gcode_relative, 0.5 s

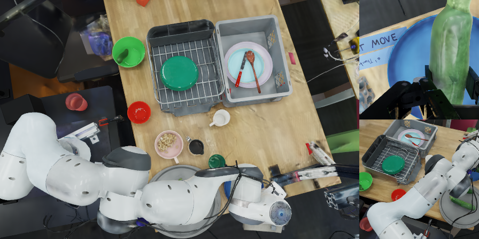R 712 -308 72, 2 -1 -100, -96 26 -2, 41. Camera 442 -86 1114, 3 15 -99, 98 -18 0

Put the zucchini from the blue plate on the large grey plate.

G91 G1 X0.3 Y-0.2 Z1.3 A0.1 B0.4 C0.0 S1.4
